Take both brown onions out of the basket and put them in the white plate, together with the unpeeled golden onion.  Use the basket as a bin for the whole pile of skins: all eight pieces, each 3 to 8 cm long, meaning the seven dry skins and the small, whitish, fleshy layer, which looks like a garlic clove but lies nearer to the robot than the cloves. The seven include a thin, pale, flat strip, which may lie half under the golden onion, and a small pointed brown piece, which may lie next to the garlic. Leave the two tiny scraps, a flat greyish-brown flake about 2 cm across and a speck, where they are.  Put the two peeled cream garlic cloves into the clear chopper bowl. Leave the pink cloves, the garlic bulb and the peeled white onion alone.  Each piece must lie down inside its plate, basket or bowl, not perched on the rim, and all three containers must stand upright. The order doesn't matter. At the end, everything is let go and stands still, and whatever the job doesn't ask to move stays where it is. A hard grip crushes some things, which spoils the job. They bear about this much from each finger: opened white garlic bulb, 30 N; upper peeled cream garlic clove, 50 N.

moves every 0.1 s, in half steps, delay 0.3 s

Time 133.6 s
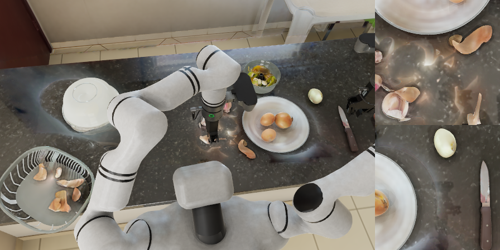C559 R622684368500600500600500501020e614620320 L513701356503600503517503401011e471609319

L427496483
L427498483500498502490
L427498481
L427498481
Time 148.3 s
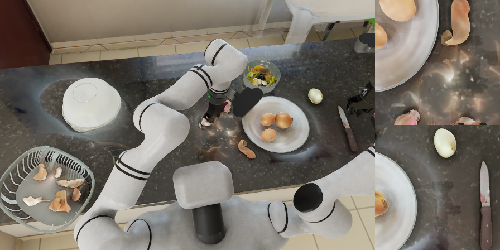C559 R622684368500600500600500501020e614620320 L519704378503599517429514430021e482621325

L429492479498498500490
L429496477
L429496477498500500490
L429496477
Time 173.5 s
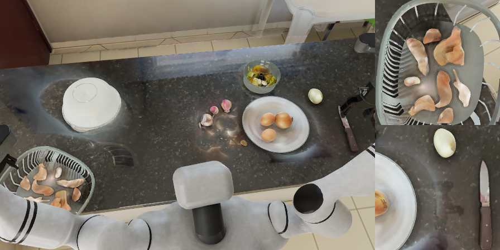C559 R622684368500600500600500501061e613619320 L382687321500600500465500406061e414608280

hold
hold
hold
hold
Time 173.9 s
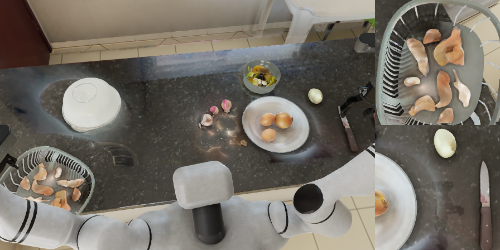C559 R622684368500600500600500501061e613619320 L382687321500600500465500406061e414608280

hold
hold
hold
hold
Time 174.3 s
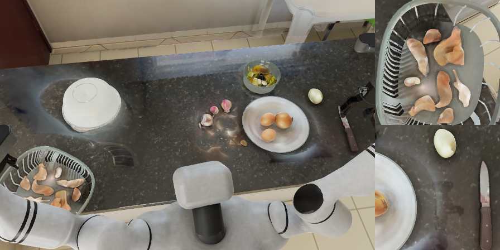C559 R622684368500600500600500501061e613618320 L382687321500600500465500406061e414608280

hold
hold
hold
hold
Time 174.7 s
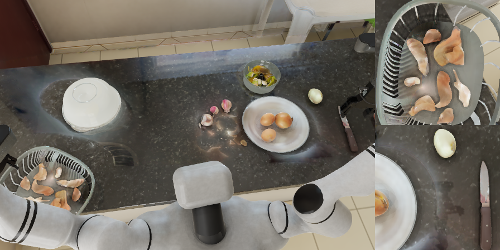C559 R622684368500600500600500501061e613618320 L382687321500600500465500406061e414608280

done
